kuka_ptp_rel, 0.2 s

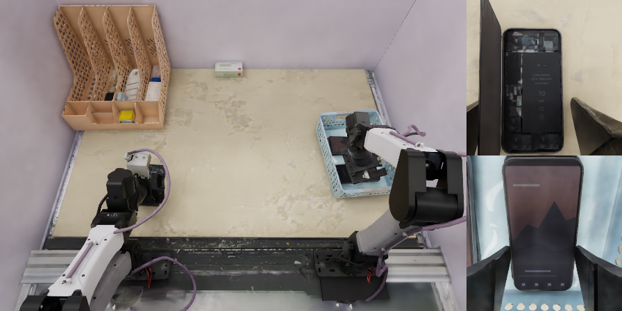R joints -5 96 54 -42 28 77, 283 -376 27, 5 -48 -88, -99 -11 0, 70. L joints -1 45 8 0 2 2, 238 292 33, 79 -6 -61, -8 -100 0, 88. Camera -111 33 859, 48 -1 -88, -2 -100 1

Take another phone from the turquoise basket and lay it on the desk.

R: PTP_REL {A1 -0.01, A2 -0.66, A3 0.83, A4 -1.49, A5 0.01, A6 -0.01}
R: GRIP(28.6)
L: PTP_REL {A1 -0.33, A2 -1.11, A3 1.20, A4 -2.06, A5 -0.35, A6 -0.08}
L: GRIP(88.0)
